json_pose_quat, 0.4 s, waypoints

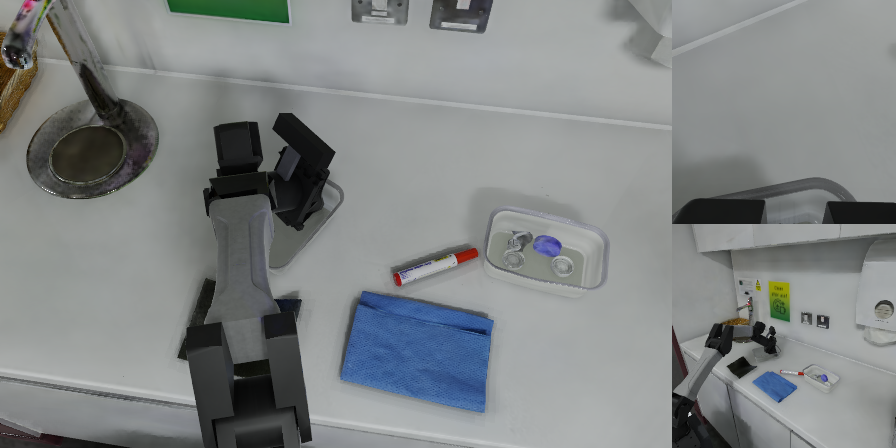R 598 134 16, 65 -49 -59, -59 -81 2, 6. Camera 152 6 750, 49 11 -86, 21 -98 0
{"arm": {"position": [0.598, 0.134, 0.016], "rotation": [0.150, 0.847, -0.274, 0.430], "gripper": 0.006}}

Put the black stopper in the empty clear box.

{"arm": {"position": [0.588, 0.129, 0.063], "rotation": [0.152, 0.845, -0.277, 0.432], "gripper": 0.000}}
